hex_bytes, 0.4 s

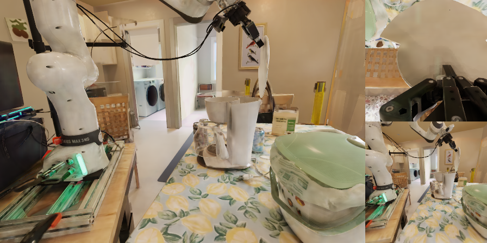R 305 -90 746, 57 81 -14, 28 -3 96, 0. Camera 426, -1 27 96, 100 5 0

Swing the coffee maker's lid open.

7857F985E8027F47FFFFD
